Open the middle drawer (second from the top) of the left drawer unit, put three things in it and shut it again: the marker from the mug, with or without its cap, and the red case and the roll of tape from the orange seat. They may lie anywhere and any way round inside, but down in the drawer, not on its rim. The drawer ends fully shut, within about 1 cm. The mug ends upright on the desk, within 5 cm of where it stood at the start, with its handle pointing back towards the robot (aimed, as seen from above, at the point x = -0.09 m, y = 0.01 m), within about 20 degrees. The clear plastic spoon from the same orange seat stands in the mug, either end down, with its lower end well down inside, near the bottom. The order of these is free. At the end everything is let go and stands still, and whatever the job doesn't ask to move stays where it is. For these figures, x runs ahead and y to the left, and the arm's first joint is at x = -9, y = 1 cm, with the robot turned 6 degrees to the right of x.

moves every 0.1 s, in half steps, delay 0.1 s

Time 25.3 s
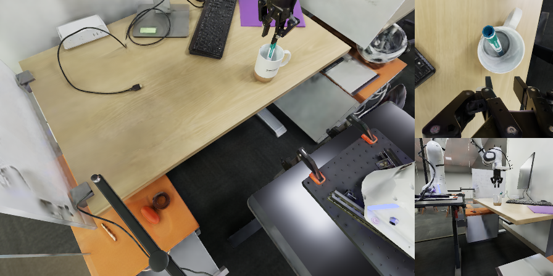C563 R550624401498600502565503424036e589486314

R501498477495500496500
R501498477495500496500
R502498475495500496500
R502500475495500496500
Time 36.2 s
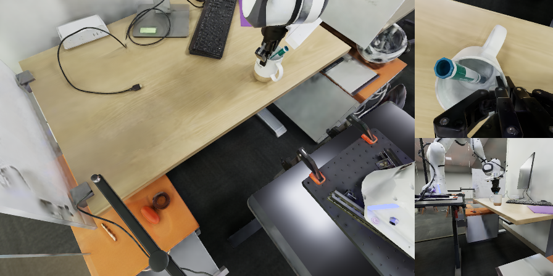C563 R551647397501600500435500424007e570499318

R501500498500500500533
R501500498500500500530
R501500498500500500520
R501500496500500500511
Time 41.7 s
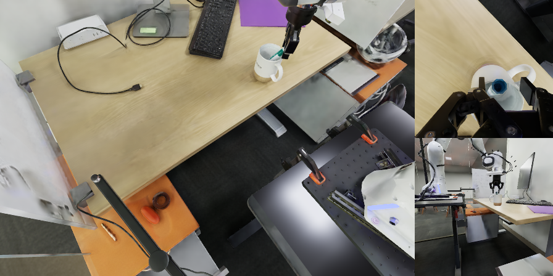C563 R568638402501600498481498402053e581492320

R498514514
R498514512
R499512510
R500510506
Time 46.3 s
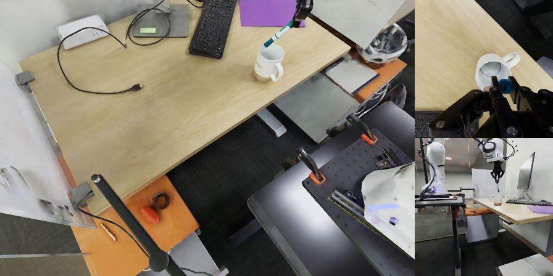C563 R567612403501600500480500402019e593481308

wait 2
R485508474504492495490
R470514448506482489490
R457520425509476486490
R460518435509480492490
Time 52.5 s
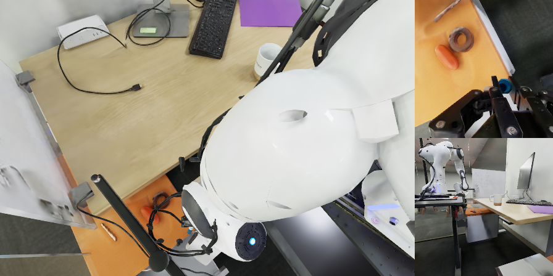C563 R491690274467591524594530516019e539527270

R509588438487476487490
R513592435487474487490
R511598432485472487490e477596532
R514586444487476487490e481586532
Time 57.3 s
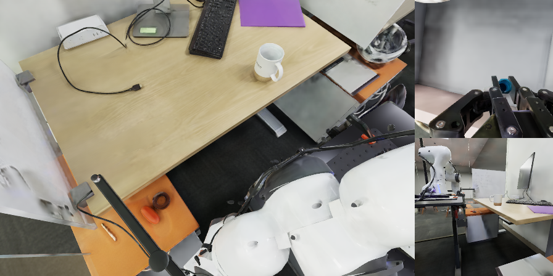C563 R491750233453588502567535565019e544589259

R503498499500500500514
R501498498500500500514
R501498498500500500506
hold
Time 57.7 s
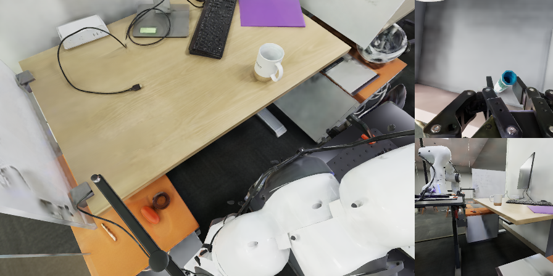C563 R491750233453588502567535565034e544589259

hold
R497452501
R495406503
R479386520511502510500
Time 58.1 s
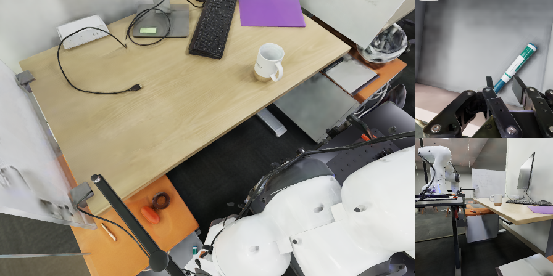C563 R492749233453588502568534565034e543587257

R460380540525502521500
R458390552534502526500
R466404554538502525500
R475420553538500520500
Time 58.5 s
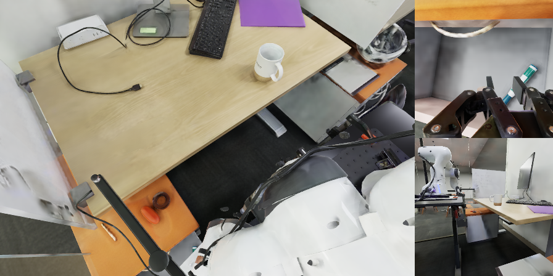C563 R484734238446583511566534567034e540574252

R477428553537500516500e500440473
R476434555536500514509e498450487
R475438559534500511509
R471440564535498509512
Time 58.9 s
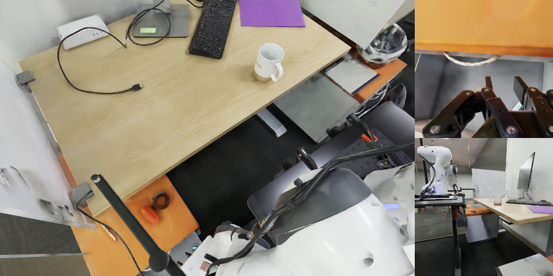C563 R479725244439575525565529570040e541566246

R467442563535498507506
R465448564536498505511
R460454565536498505506
R456462570535498503514
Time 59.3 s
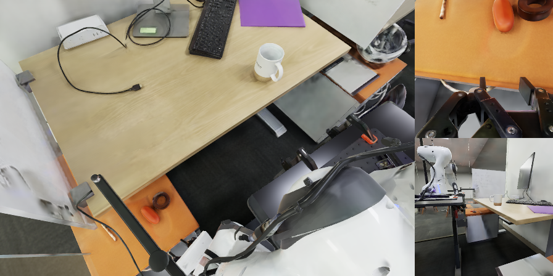C563 R473718254436567537564521574053e541563245

R453468573535500501510
R452474571532500500508
R464486547523498499500
R468498540520498498500
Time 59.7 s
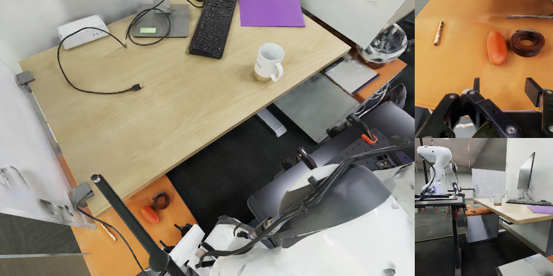C563 R466712264435560547565512575065e541562245

R471508537518500497500
R471514539516500497500
R473520538514500496500
R476522534512500495500
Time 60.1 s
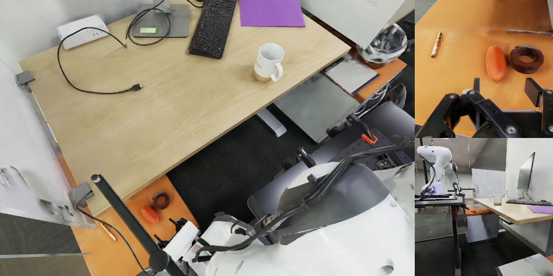C563 R462710269434556550565507576065e541563246

R479522531512500495500
R483522526511500497500
R484520524509500497500e491530535
R486520523509502497500e490530537
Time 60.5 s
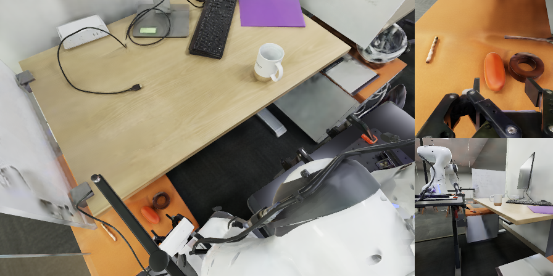C563 R459710272435555552565504576065e540565248

R486520525509502497500
R489520520508502496500
R494520513506500496500
R498520508506500496500
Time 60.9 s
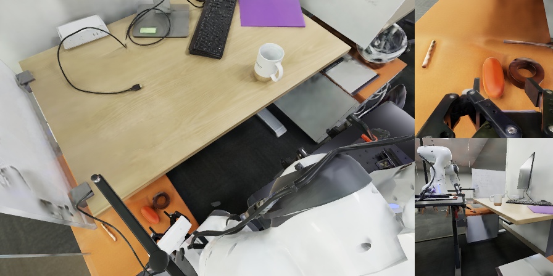C563 R457710275435553554565502576065e540566250

R501520504
R501518504
R500518506
R500516506
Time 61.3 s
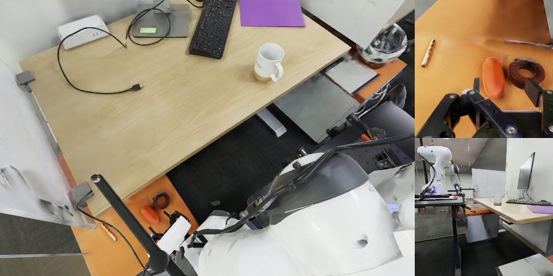C563 R457711275435553554565501576065e539567251

R500512506
R499506504
hold
R499498496
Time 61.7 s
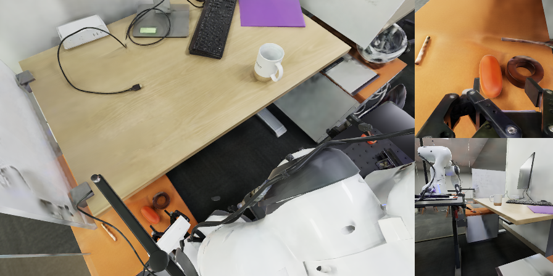C563 R457713276436553556565499576065e539569253

R499498496
R501498496
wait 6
R491512503
R484522505
R481528507
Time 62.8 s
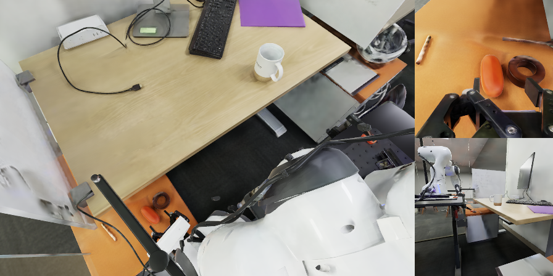C563 R457713276436553555565499576065e539570253

R477532512500498500500
R477534514
R476532515498498499500
R477530514
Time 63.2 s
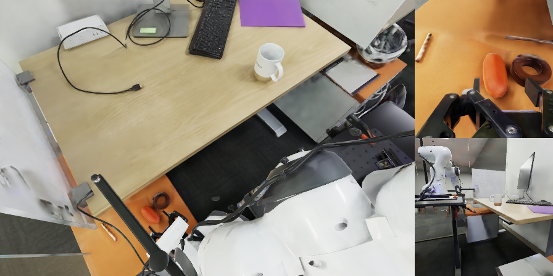C563 R455716276435552555564499577065e539574254

R478528510
R481524507
R482524505
R484526505497496497500
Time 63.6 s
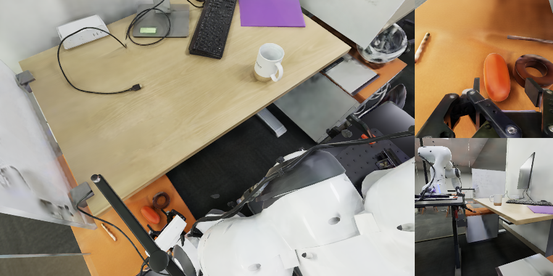C563 R453719277435552555564499577065e540577256

R486524504e499526529
R488522505e500520527
R492518504
R492512504
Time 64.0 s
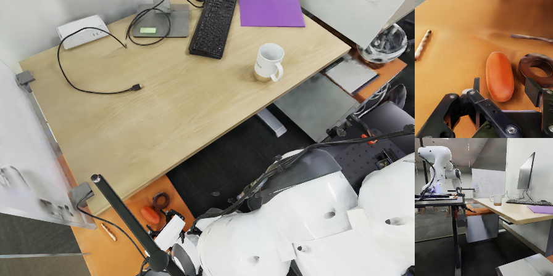C563 R452720278434552554563499578065e540579257

R494510500
R496510499
R497510501
R499508502
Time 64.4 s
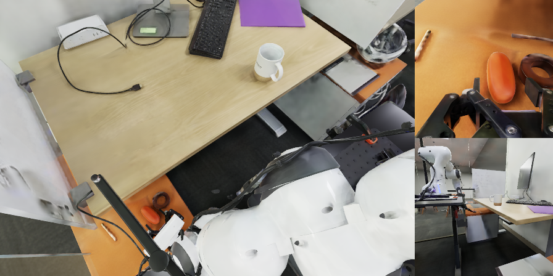C563 R451721278434552554563499578065e540580258

R499506502
hold
hold
hold
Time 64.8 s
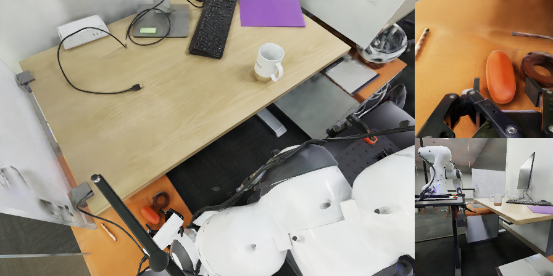C563 R451722278434553553563499578065e540581259

hold
R501498498500500500460
R501498498500500500460
R501498498500500500460
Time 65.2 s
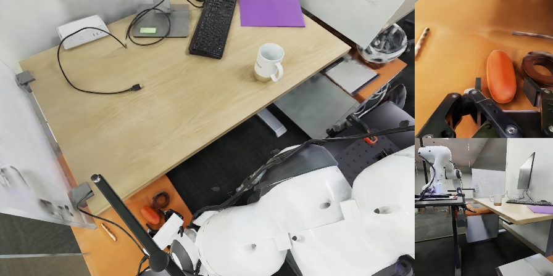C563 R451722278434553553563500578056e540581259

R500498500500500500460
R502500501500500500460
R504500501500500500462
R512482476506494496462
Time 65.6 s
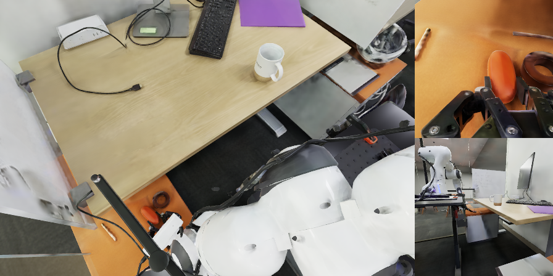C563 R451722278434553553563500578038e540581259

R520464450513486492462
R529458423519478485490
R535454404524472483490
R530456419523476486490
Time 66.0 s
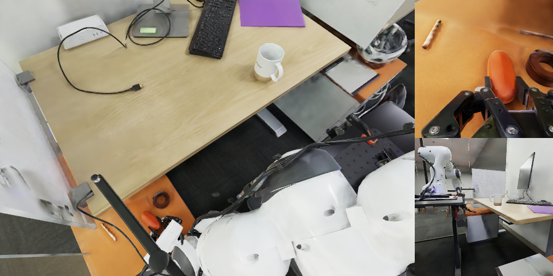C563 R453721271433555551556493582038e540579256

R530456426525478487490
R533458431528478486490
R530462447527484488490
R532462441528482486490
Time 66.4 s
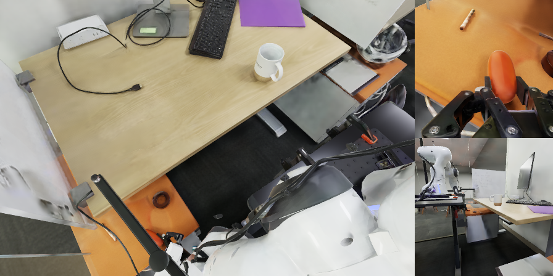C563 R456718257430555546542480588038e542575249

R533462435530482485490
R530466447526484485490
R533468443526484483490
R534472441527484481490
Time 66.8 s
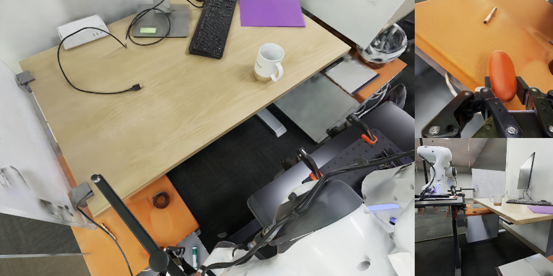C563 R460717246430556544529467590038e543573244

R537478443528484478490
R537482443528484473490
R537492451522486469490e501478492
R534498460519488466490
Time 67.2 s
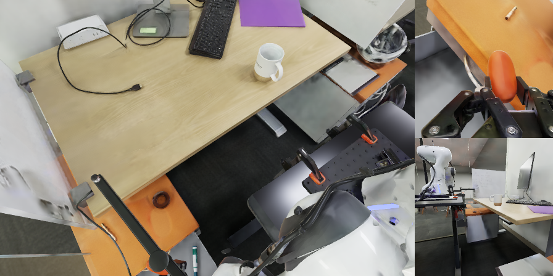C563 R465717236432560543514454587038e545571241

R530506472514490463490
R529514482511494459490
R526522490505494453490
R527528494501496450490
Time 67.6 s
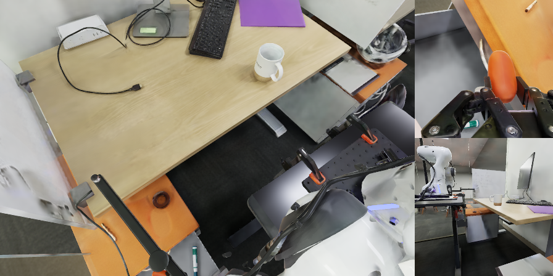C563 R469719229441568543498446584038e544571242

R530536499498496449490
R533542502494496448490
R538552506490496446490
R542560507488498446490
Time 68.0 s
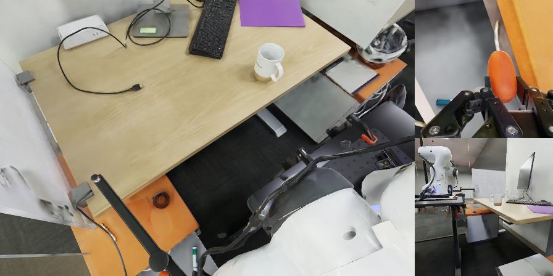C563 R473723228458582540482449584038e541572249

R545568510486498447490
R548576509483496448490
R555584513480492452490
R562592518479488455490e515576545
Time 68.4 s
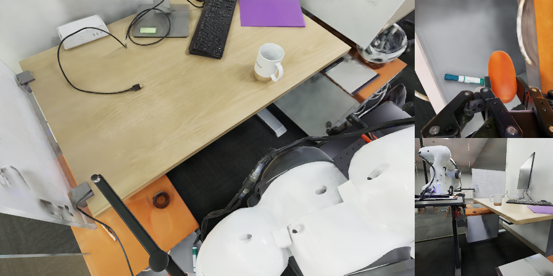C563 R478731230480592534467461586038e539577259

R554578515483490467490e517562526
R553570519488484477490
R546560519494478487490
R546552521495478490490
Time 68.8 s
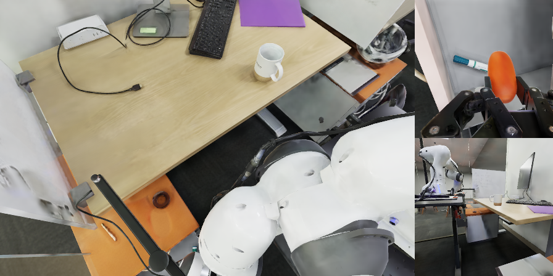C563 R485741234493597524456475586038e540585266

R541546524496478492490
R530532518499486496490e508512488
R525526519501486498490e506506483
R524522518503484499490
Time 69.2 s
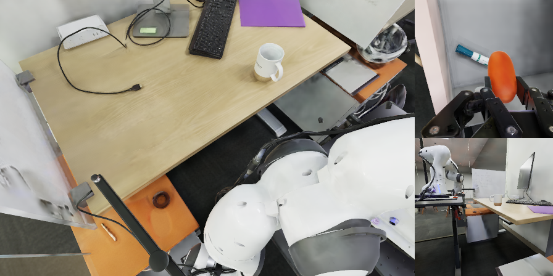C563 R489746236493598521447479582038e541588267

R525518514504484499490
R527518513504486499490
R529516516504486499490
R526516517504486501490
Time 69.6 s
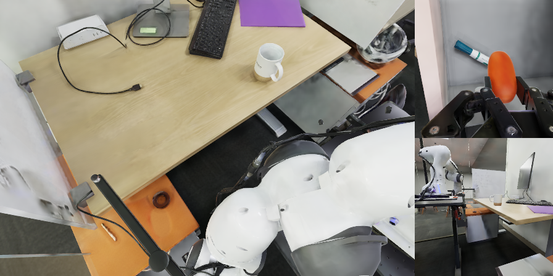C563 R490749238491598520441479578038e542589266

R525516519506484502490
R524514516506488502490e504498474
R519510512506492500490
R517506507504496499490
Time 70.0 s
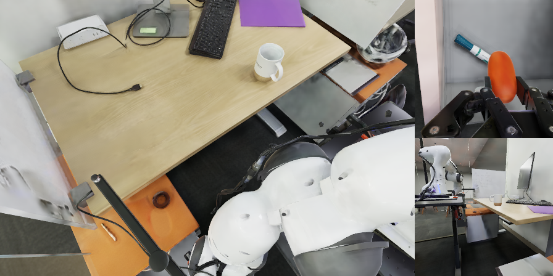C563 R492751240489597520436478574038e542589265

R515502505
R515502507
R514502509
R513502506
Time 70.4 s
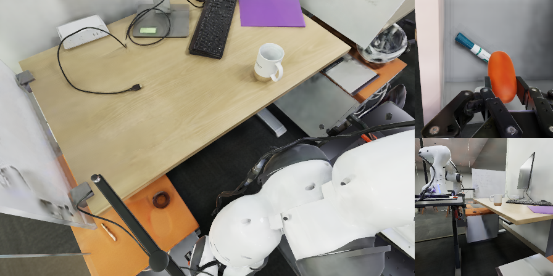C563 R492751240488597520435477573038e542590264

R510500503
R506498502
R502496501
R499496502
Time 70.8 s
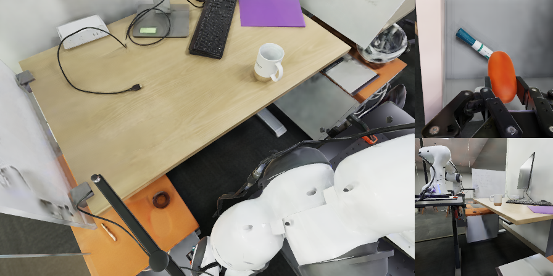C563 R494752240489597521435477573038e543590263

R499494502
R499496502
R500496500
hold
hold
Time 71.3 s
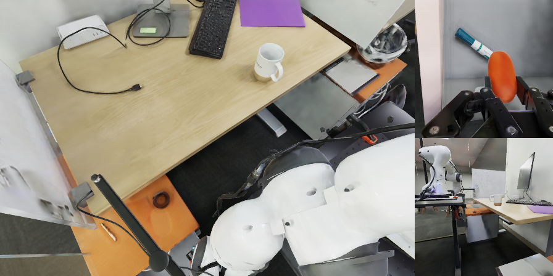C563 R494751241489597521435477573038e543589263

hold
hold
hold
R500500500500500500519
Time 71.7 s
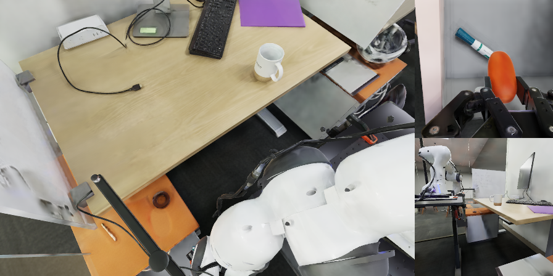C563 R494751241489597521436477573038e542589263

R498500499500500500519
R498500499500500500519
R500500500500500500511
hold
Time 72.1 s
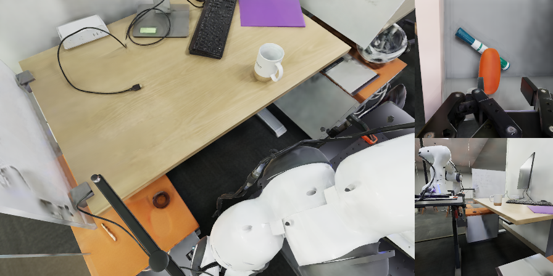C563 R494751241489597521436477573057e542589263

hold
R500456500
R499410502502502501500
R487400508509512511500
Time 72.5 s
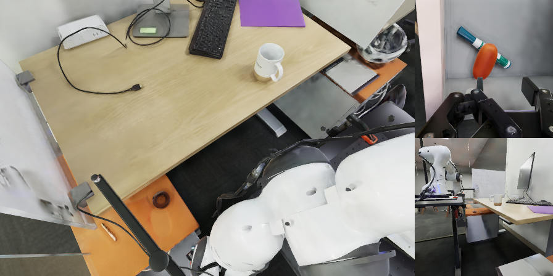C563 R494750240489597521436477574057e542587262

R477404520517522520500
R476420524522528528500
R479436525525530533500e513440414
R479446525526532538500
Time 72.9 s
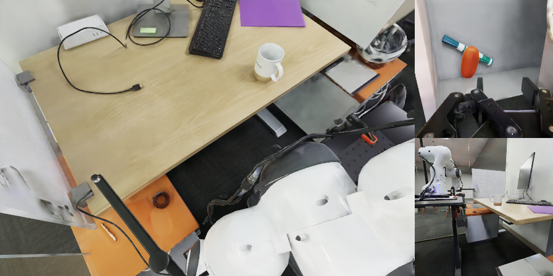C563 R490737242483595528448468579057e539575257

R475448526523532539500
R471450526521530540500
R468450528518530542500
R467450529516530543500
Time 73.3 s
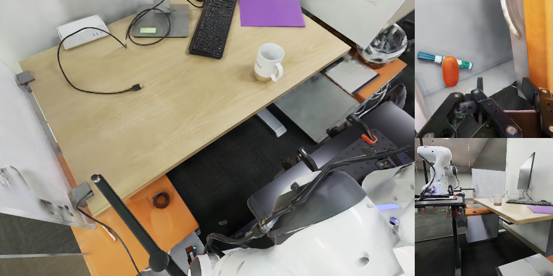C563 R486730246472587542471451582057e542570245

R468450528513530544500
R471452526511530545506
R471452526510528547506
R471454526508528547508
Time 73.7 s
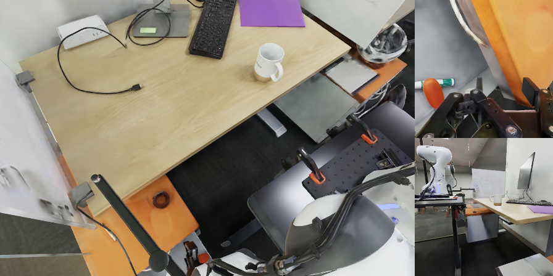C563 R482724251463577553498443582061e545568239

R468456528506528546500e514496475
R467458529502528545506e509498484
R466460533500528546500
R462464540498530546506
